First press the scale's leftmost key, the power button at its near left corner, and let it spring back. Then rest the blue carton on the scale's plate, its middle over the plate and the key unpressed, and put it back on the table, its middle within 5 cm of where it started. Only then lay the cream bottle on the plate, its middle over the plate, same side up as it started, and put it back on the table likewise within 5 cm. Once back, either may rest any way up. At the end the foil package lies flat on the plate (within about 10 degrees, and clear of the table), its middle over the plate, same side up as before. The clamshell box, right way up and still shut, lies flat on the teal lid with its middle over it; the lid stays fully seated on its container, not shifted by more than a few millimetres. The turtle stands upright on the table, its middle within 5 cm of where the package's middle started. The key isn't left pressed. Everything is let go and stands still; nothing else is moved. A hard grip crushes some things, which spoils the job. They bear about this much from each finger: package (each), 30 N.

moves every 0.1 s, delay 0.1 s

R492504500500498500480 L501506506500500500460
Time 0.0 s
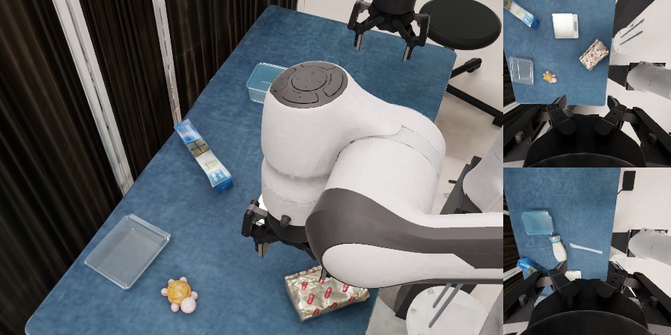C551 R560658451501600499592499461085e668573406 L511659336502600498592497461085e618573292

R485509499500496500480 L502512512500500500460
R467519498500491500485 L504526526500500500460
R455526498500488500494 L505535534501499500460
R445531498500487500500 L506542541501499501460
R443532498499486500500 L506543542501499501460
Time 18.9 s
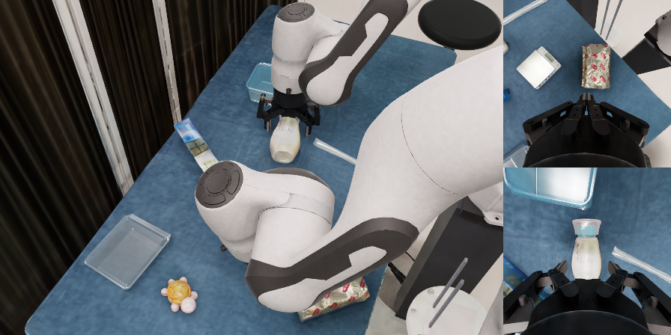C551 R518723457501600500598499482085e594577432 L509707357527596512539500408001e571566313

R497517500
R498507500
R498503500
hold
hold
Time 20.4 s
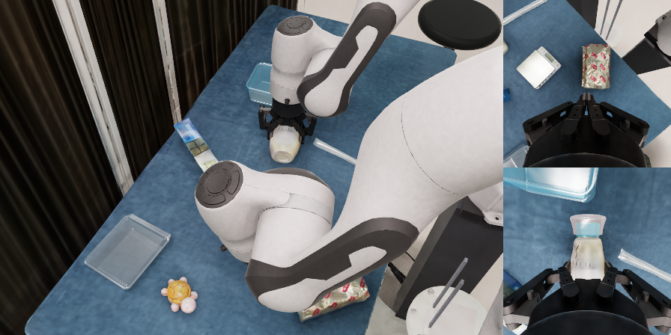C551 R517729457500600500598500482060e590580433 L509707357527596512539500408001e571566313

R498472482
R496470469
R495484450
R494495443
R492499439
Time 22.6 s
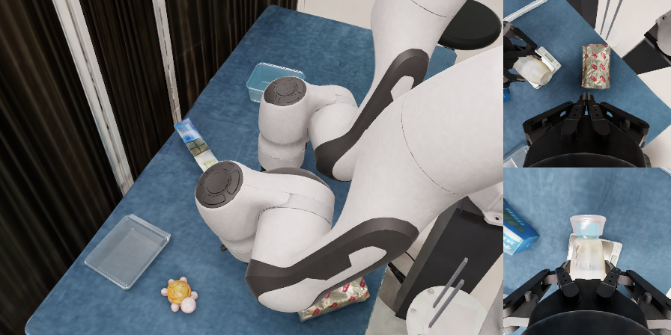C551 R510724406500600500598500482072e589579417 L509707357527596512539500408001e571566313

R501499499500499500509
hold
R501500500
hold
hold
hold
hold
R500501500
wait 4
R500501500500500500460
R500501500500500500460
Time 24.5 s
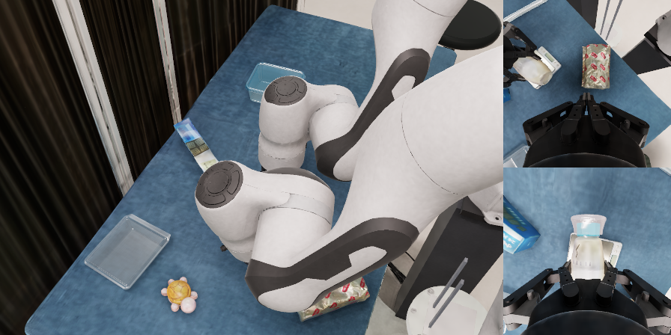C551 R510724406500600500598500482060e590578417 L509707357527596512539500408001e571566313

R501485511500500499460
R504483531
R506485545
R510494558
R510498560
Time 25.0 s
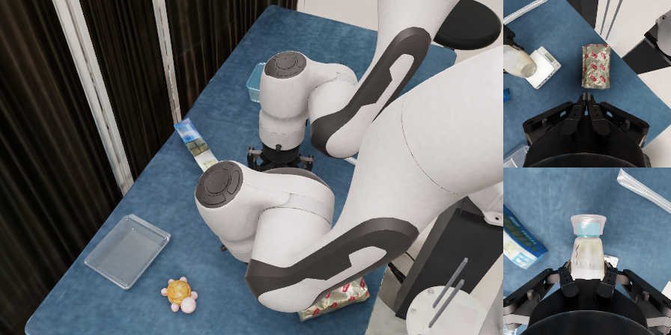C551 R512720420501600500598499482060e594576421 L509707357527596512539500408001e571566313

R508497559
R507496559
R507499553
R505502546
R502510525
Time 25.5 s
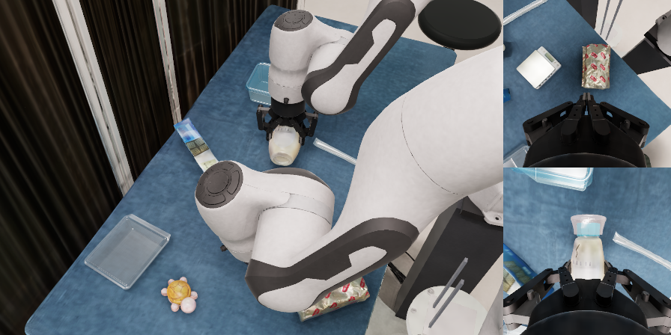C551 R516720450501600500598499482060e595576430 L509707357527596512539500408001e571566313

R499516511
R498516500
R497513499
R498506500
R498503500
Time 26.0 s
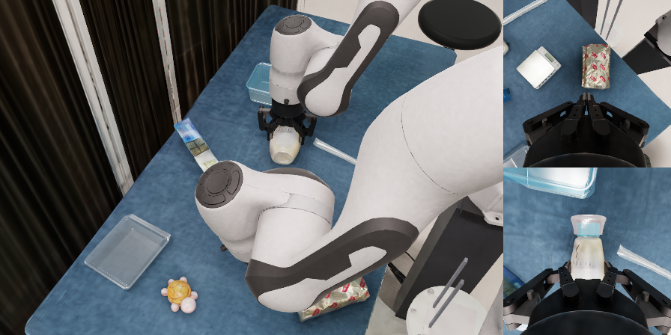C551 R517728455501600500598499482060e590580433 L509707357527596512539500408001e571566313

hold
hold
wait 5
R500499500500500501525 L497507491500500500540
R500499500500500501525 L494514482500501500540
R501499500500500500525 L491519477500501500540
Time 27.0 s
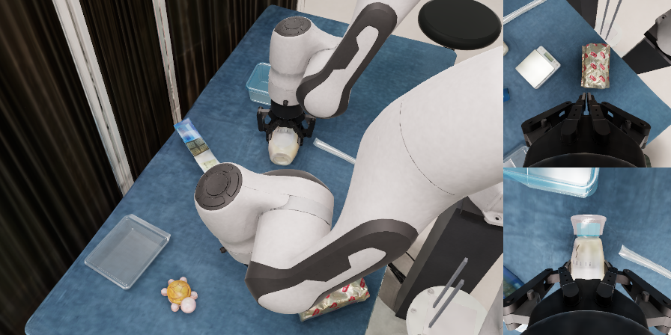C551 R516728455500600500598500482064e589580433 L508708356527596512539500408009e570567313

R502498500500500500518 L492518479500501500531
R502488499500500500509 L495509490500501500523
R502478498 L498502497500500500514
R507471486500504499500 L499498501500500501505
R512471476500508499500
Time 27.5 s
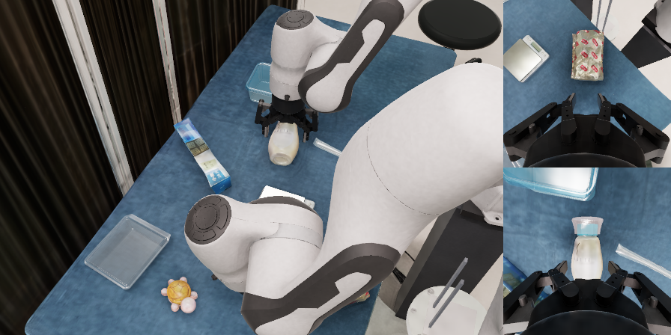C551 R517722455500600499598500481085e594577431 L505714349527595512538500407045e564568314

R521483458501513500500
R526492450501517500500
R529499445501518500500
R526498446500518501500
R525497447501518501500
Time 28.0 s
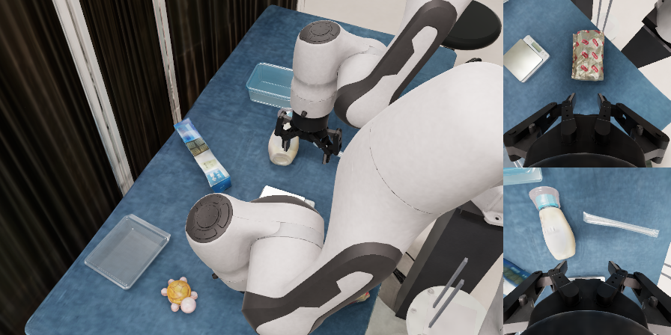C551 R528716431501600499589499455085e607570423 L506714349527596512538501407045e565568314

R527497446501518500500
R526497445500517500500
R525497446500517501500
R526497447500518501500
R527498445500518500500
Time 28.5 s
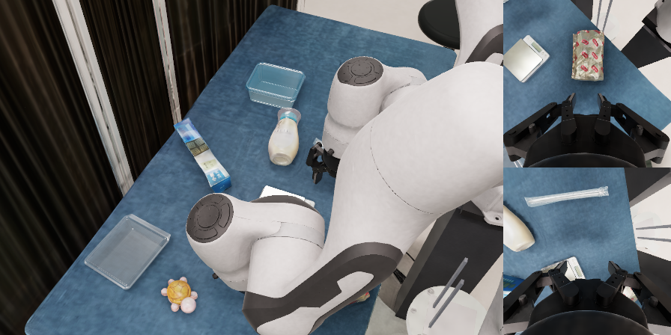C551 R541714404500600500570500429085e617567416 L506713349527596512538501407045e565568314

R526497444500518500500
R525497445500518500500
R524497451500516500500
R522497456500515500500
R514498472500511500500
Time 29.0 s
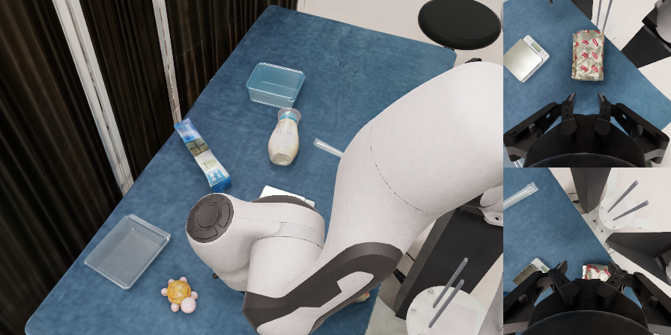C551 R555713376500600500545500411085e624566411 L506713349527596512538501407045e565568314

R509499481500506500500
R502500494
R500500498
hold
hold
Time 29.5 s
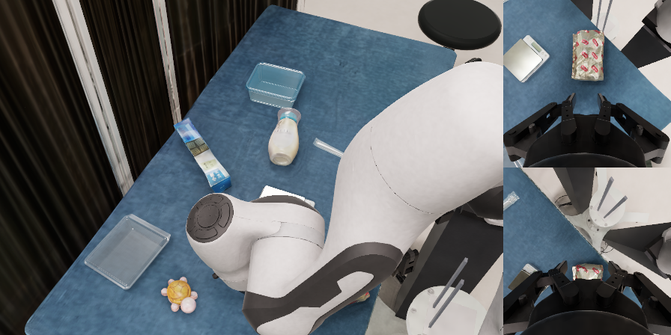C551 R558713370500600500538500407085e625566410 L506713349527596512538501407045e565568314

R498511498500501500460 L505511502
R497522497500501500460 L509521503499501499500
R495532497500500500464 L511531505
R494533498500500500473 L509532506
R493524499500500501483 L508525506
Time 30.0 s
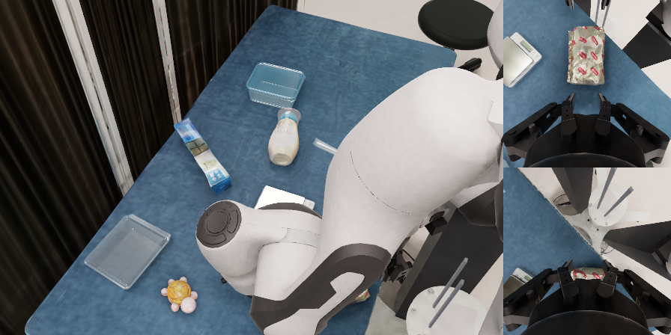C551 R557722369501600500537499407057e614568408 L509722350528596510537499407045e560570316

R493518498500500501493 L509520505
R492508496 L508510505
R491503495 L508504505
R490500496 L509500505
R491500497e499502492 L510499505
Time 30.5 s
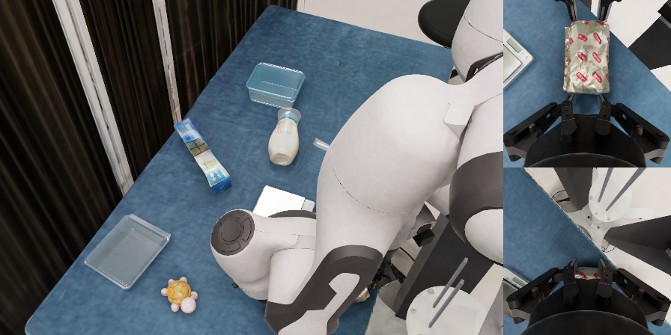C551 R553728368500600500536500407045e603572407 L514729352528596510537499407045e554572319

R494501497e500501492 L507500503
R496500496 L505501502
R497500498 L504501502
R496500499 L504501502
R496500499 L504501502
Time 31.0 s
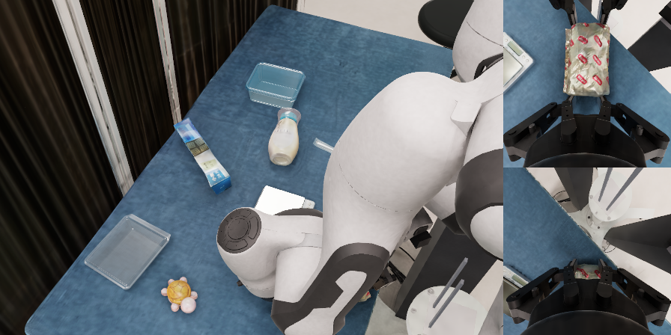C551 R552728367500600500537500407045e603572405 L515729352527596510537500407045e556572319

R497500499 L504501502
R497500499 L504501502
R497499498 L503500502
R497499498 L503500502
R497499498 L503501502
R497499498 L503501502
R497499498 L503501502
R497499498 L503500502
R496487501 L503489504
R494476503 L502477507
R487470518 L495472522
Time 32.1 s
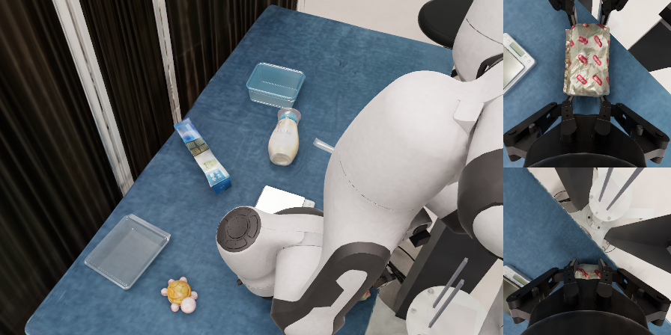C551 R552726368501600500537500407045e604572406 L514727353527596511537500407045e556572319

R481475530 L489477534
R475489543 L483492547
R473496546 L481500550
R473498546 L480503550
R472498545 L480501550
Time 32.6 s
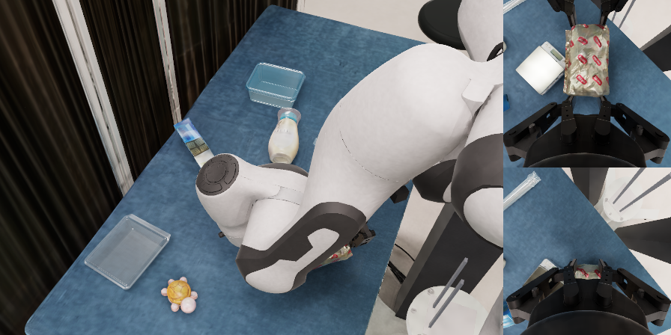C551 R543719388501600500537500407045e611569412 L505719373527596511537500407045e556573322

R471499545 L479500549
R471499545 L479500550
R474500540 L482503544
R477501534 L485504539
R486507516 L494509520
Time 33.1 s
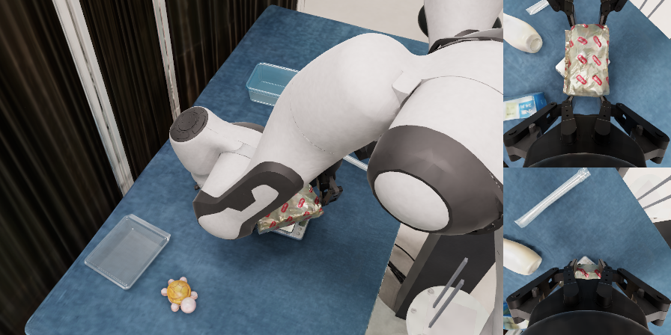C551 R531719412501600500537500407045e606570418 L494720397527596511537500407045e545581331

R492512502 L500513507
R496511493 L504512498
R495506495 L502508500
R498499499 L499502501
R501498500 L496501499
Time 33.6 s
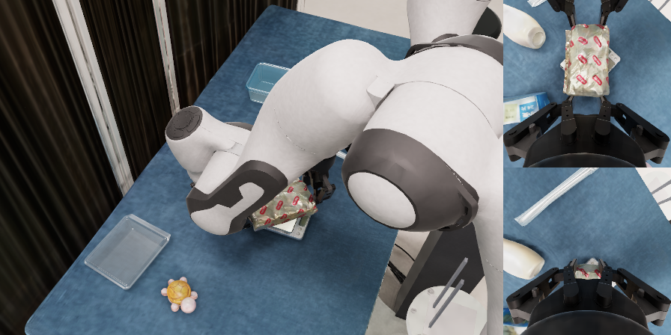C551 R530724415501600500537499407045e601572419 L492724400527596510537500407045e540585334

R507498502 L492500497
R512499503 L487500495
R511500503 L488500496
R506500501 L493500497
L498500498
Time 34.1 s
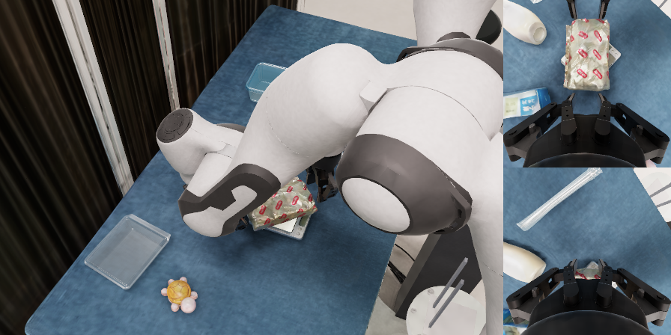C551 R532723416499600500537500407045e602571420 L489724399528595511537499407045e539586334

R502500499 L497499499
R503500499 L496499498
R503500499 L496499498
R502500499 L497500498
L498500499
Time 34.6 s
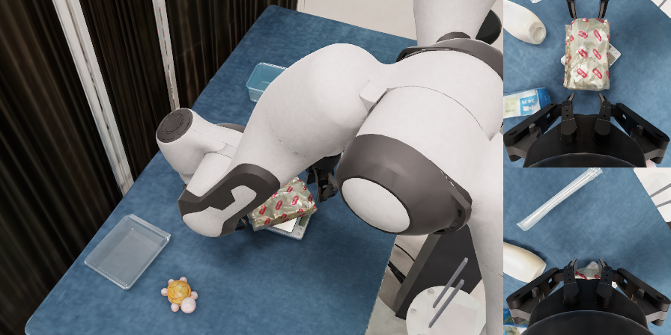C551 R532723416500600500537500407045e603571419 L489724399528595510537499407045e539586334

hold
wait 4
R502488501 L496488498
R504476502 L492476497
R506462502 L487468491499496500500
R506459502 L485470486499492500500
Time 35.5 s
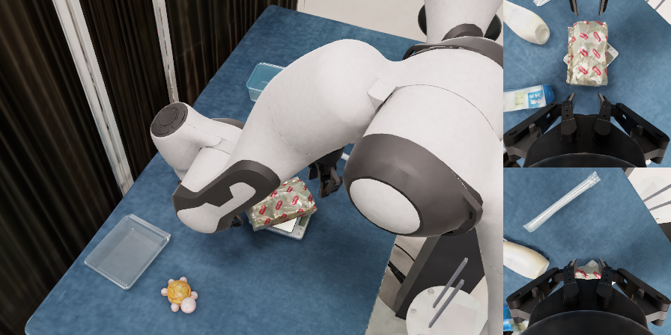C551 R533717416500600500537500407045e608569419 L486718398527596511538500408045e541584333

R494471500500498500500 L485485481497481501500
R481483499499497501500 L487495479495470501500
R458497496498492502500 L488501477494467502500
R443501495496488504500 L487501476494467502500
R432502495495487504500 L485499475494467502500
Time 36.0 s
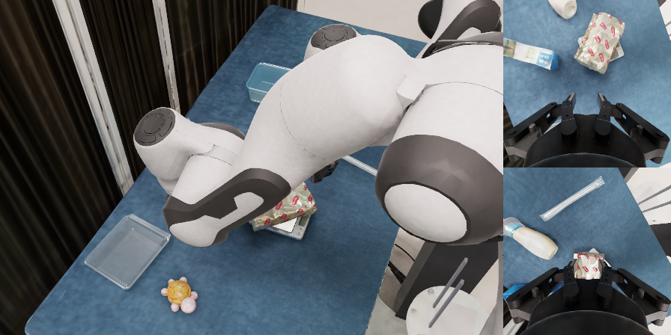C551 R524705415497600498545499411045e614568419 L478712387520597514575494434045e545580328

R433502495495487504500 L485499475494467502500
R434501495496487504500 L486500476494466502500
R433501494496487505500 L486501476493466502500
R433502494496487505500 L485501474493467502500
R433502495495487504500 L485500475493467502500
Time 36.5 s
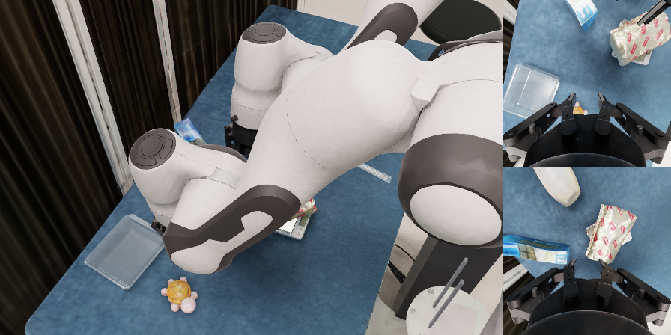C551 R490706412489599489566498425045e592577421 L469712374508599511599492492045e547578327

R434501495495487504500 L486500476494467502500
R433500495495487504500 L487501477493467502500
R436503495496487504500 L489503481494468502500
R438505494495486504500 L490505484494470502500
R456510497497491503500 L492512488496483501500
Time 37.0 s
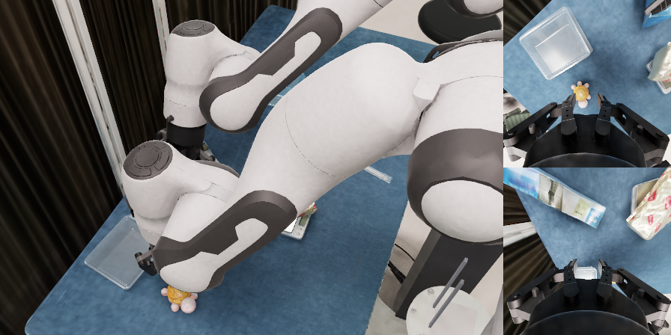C551 R457706408485596478582499443045e573593425 L462713362501600503586498551045e548578328

R473514500499497501500 L492517489498495500500
R492510501 L495513494
R497503500 L498504498
R499499503 L501497503
R500501504 L502498502
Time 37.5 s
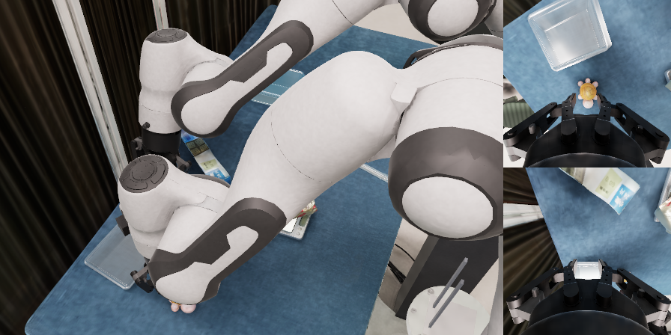C551 R448710407485596475586500448045e566603426 L459718358500600500581500559045e545580330

R500502502
R500502502
R499501502
hold
hold
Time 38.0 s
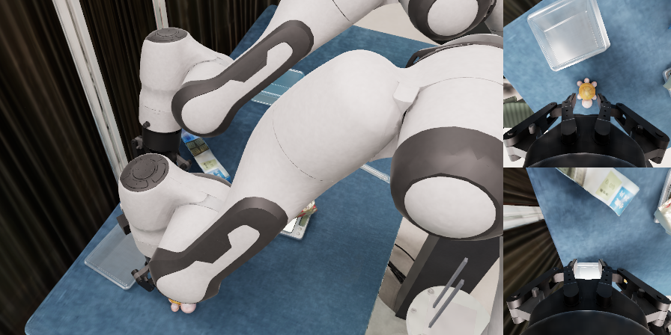C551 R448710408485596475585500448045e566603427 L460717358500600500580500559045e545580330

hold
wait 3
L499509500500500501521
L499519499500499501521
L500527499499499500518
L500527499500500500509
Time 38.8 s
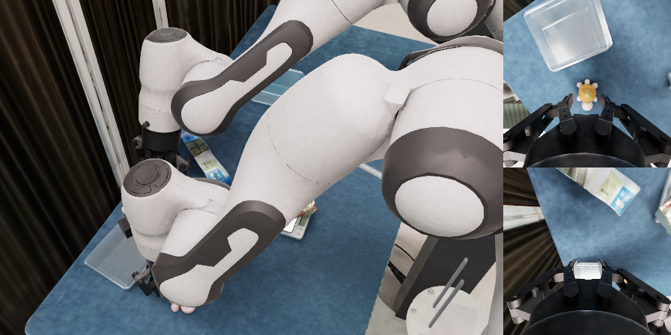C551 R447710408485596475585500448045e566603427 L460722358500600500580500560062e543582331

L498519501
L499514500
L500508500
L499502501
hold
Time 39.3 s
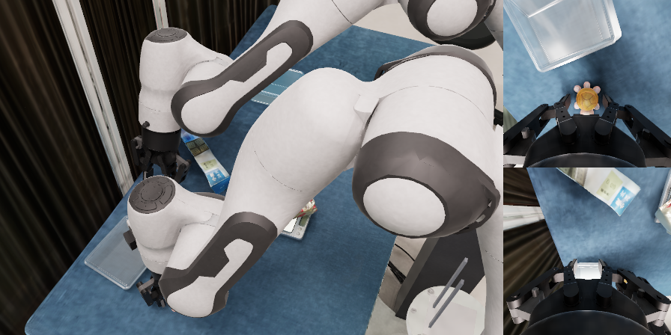C551 R447710408485596475585500448045e566603427 L460730358500600500580500560067e539586333

hold
hold
hold
hold
L500500500499500500460
L500500500499500500460
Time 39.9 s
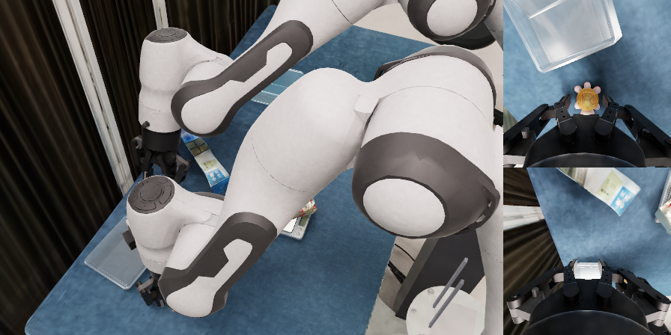C551 R447710408485596475585500448045e566603427 L460730358500600500580500560065e539586333

L500499500499500500460
L500500500500500500460
L500500499500500500460
L500500500500500500460
L505492501500500500460
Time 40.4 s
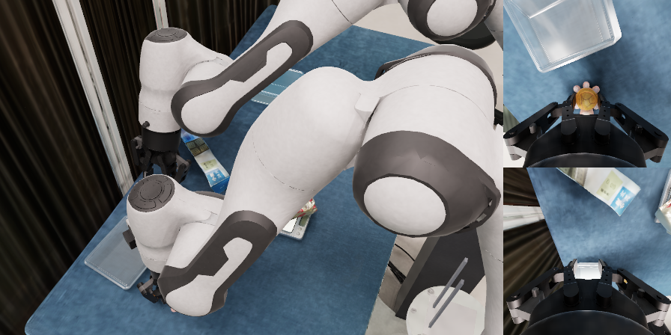C551 R447710408485596475585500448045e566603427 L460730358500600500580500560043e540585333

L511484501500500500460
L532483503
L548489503
L561498504
L562500504
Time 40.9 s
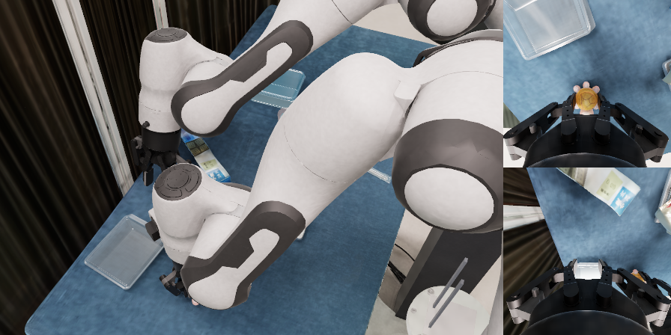C551 R447710408485596475585500448045e566603427 L474725359501600500580500560043e548579331

L562498504
L562498505
L561499505
L561499505
L560499505
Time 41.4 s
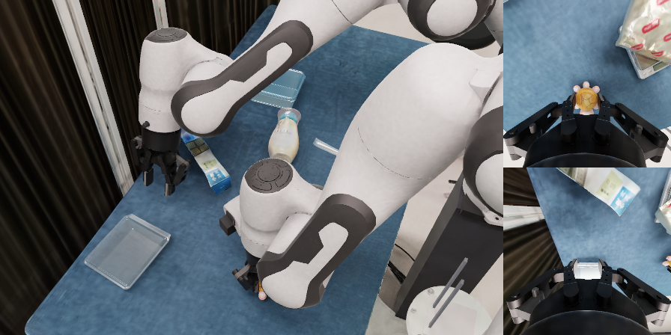C551 R447710408485596475585500448045e566603427 L506725362500600499580500560043e562571326

L559498505
L546502504
L534504503
L514509502
L504512501
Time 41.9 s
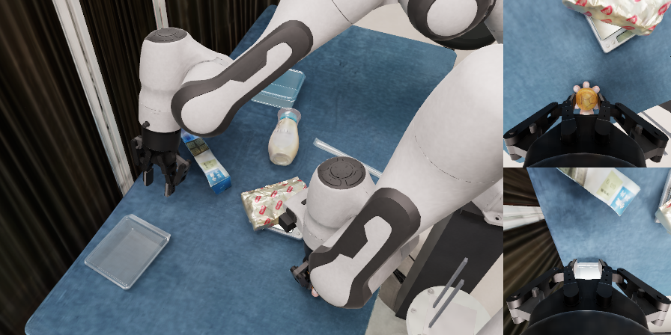C551 R447710408485596475585500448045e566603427 L530726364500600500580500560043e570568323

L498511500
L499507501
L500501502
hold
hold
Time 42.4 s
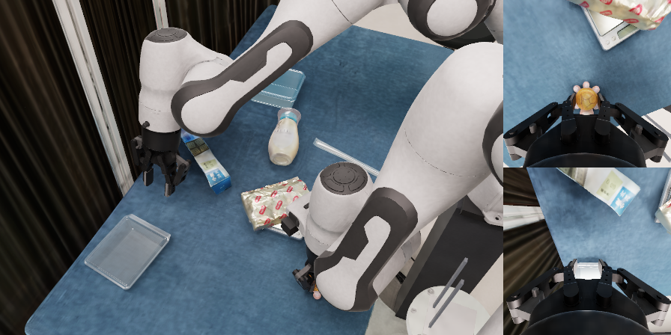C551 R447710408485596475585500448045e566604427 L530729364500600500580500560043e568570327

hold
R498508494500500500510 L500500500500500500524
R497515488500499500510 L500500500500500500524
R495520484500499500506 L500500500500500500524
R494518485 L500500500500500500516
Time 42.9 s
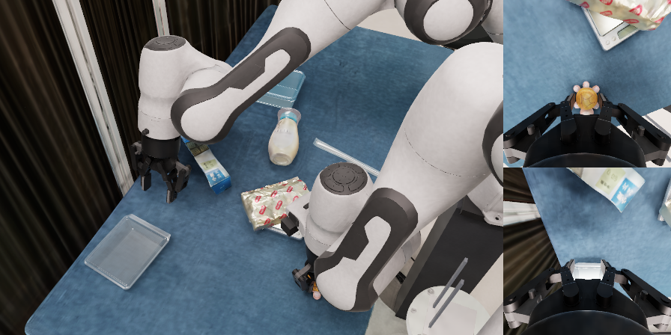C551 R447714405486596475586499449055e565606426 L530729364500600500580500560054e568570326

R496508493 L498489500500500500508
R498501499 L495478499
R500498502 L480473498501505500500
R501499501 L467477496503511500500
L449490494504515500500
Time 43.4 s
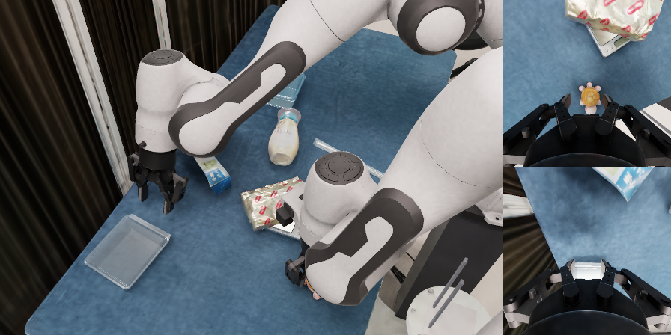C551 R445717402485596475586500449055e563609425 L525721364499600502583500556066e571567319

L442497495504517499500
L438500496504518499500
L438499497504518499500
L439497497505518499500
L439498497505518499500
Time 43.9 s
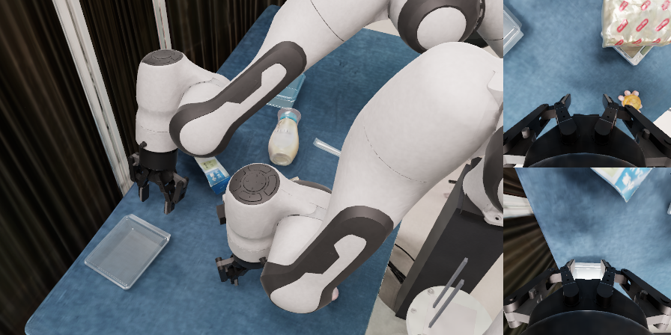C551 R446717402485596475586500449055e563609425 L494719361500600509596497526066e561571324

L439499498505518499500
L439499498505518500500
L439498498506518499500
L439498497506518499500
L438498497505518499500
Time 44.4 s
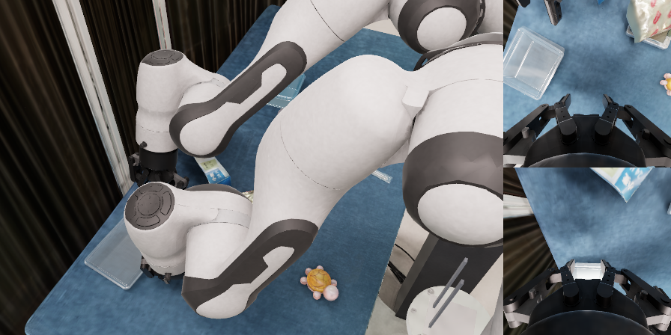C551 R446717402485596475586500449055e563609425 L463718359505598517600496493066e545580327

L438498498505518500500
L439498498505518499500
L438498496504518499500
L443497496504516499500
L450497498503514499500
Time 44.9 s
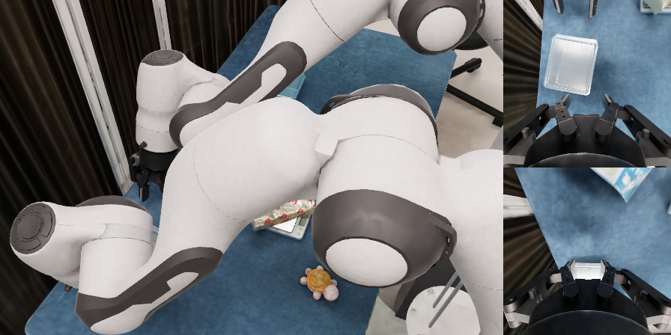C551 R446717402485596475586500449055e563609425 L432718356511597523592499461066e526595326

L467498499502510499500
L479498499501506500500
L493498501
L499498500
hold
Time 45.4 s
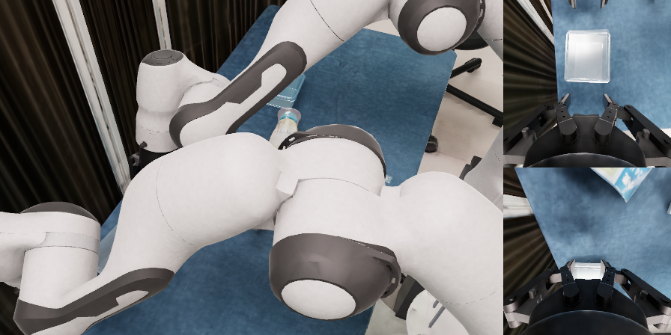C551 R446717402485596475586500449055e563609425 L419718356514596525586500449066e517606324

hold
hold
hold
hold
hold
hold
